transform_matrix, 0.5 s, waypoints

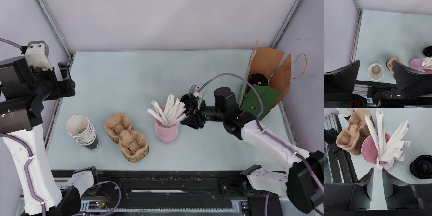R 231 -58 179, 27 87 -41, 89 -39 -23, 21. L 240 350 405, 85 9 -52, 10 -99 0, 83. Camera -171 7 957, 50 3 -86, 1 -100 -3
right matrix: 0.360 0.892 0.273 0.231 0.305 -0.389 0.870 -0.058 0.882 -0.230 -0.412 0.179; gripper: 0.021
left matrix: 0.514 0.101 0.852 0.240 0.052 -0.995 0.086 0.350 0.856 0.000 -0.517 0.405; gripper: 0.083

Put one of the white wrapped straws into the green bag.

right matrix: 0.341 0.894 0.292 0.238 0.296 -0.396 0.869 -0.051 0.892 -0.210 -0.400 0.191; gripper: 0.016
left matrix: 0.515 0.099 0.852 0.240 0.051 -0.995 0.084 0.350 0.856 0.000 -0.517 0.405; gripper: 0.084
